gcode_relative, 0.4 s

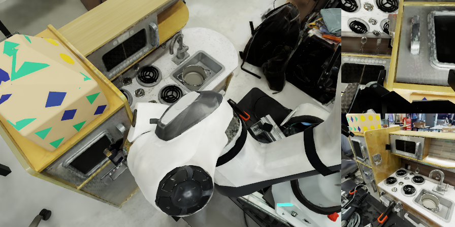R 426 290 438, 64 -10 -77, 3 99 -11, 84. Camera 191 364 976, 33 -30 -89, -68 -74 0

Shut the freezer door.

M2
